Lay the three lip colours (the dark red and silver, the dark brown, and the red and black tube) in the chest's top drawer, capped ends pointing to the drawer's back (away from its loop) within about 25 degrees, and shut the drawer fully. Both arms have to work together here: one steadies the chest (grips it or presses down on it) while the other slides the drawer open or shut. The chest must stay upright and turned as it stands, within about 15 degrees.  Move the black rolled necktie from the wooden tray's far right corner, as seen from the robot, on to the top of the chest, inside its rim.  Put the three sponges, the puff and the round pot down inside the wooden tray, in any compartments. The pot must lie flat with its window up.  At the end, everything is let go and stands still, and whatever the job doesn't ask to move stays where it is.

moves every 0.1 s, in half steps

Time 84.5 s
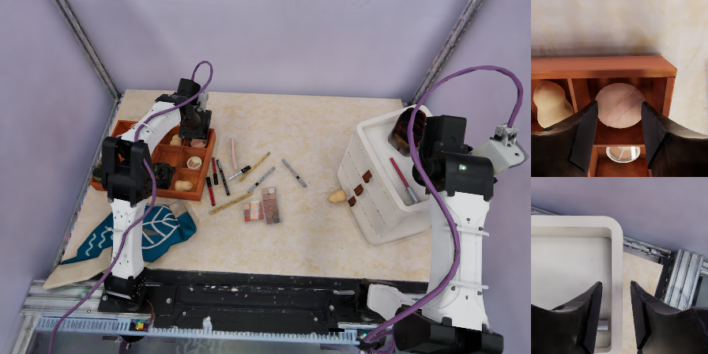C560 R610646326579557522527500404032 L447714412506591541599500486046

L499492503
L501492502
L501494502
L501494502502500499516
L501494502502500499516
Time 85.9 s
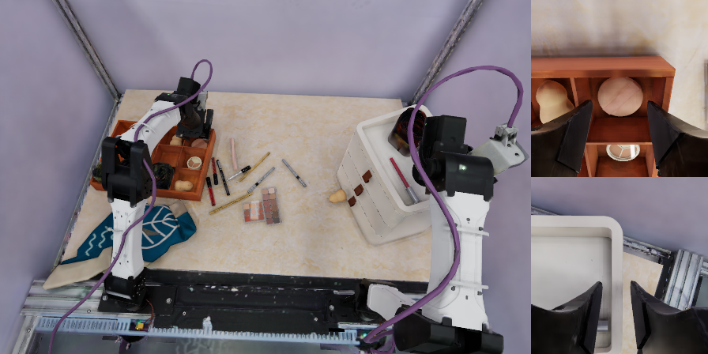C560 R610646326579557522527500404032 L447713412506591541599500487061

L512442482497512499500
L526410490506518495500
L572402479518532492500
L613392465528542490500
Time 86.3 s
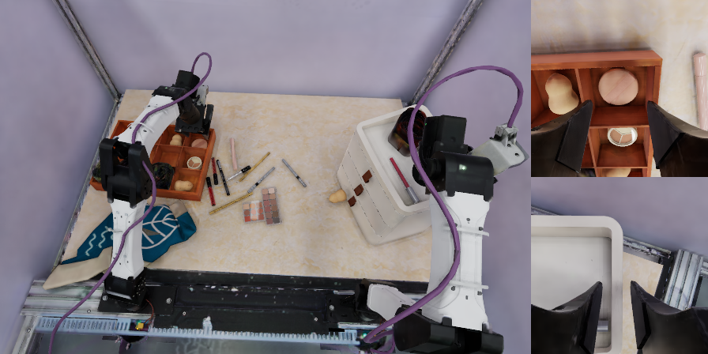C560 R610646326579557522527500404032 L450705411508590542598500482061

L658398442535556484500
L681416430540566482500
L684448426541570479500
L678474427539572480500
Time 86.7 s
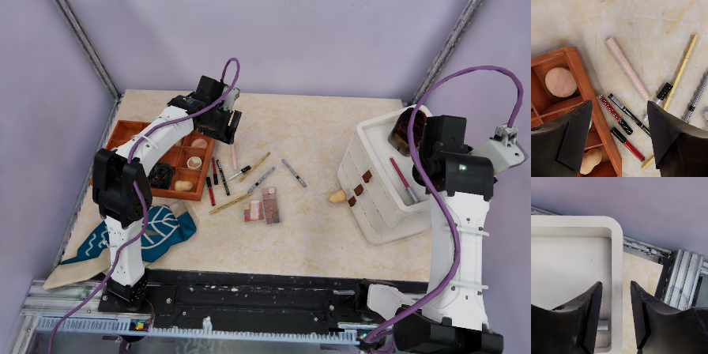C560 R610646326579557522527500404032 L475694398527583549589498454061

L675486431541572479500
L678484432545572478500
L680478428546572475500
L682470427547572472500
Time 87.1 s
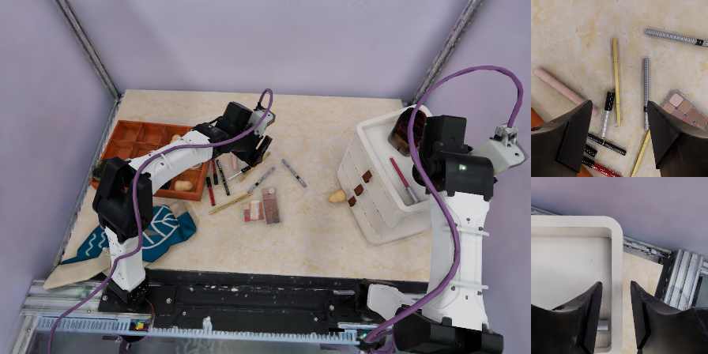C560 R610646326579557522527500404032 L500697384549574547568501427061

L681466425548572470500
L678468423547570468500
L675472417543568470500
L675478415542566470500
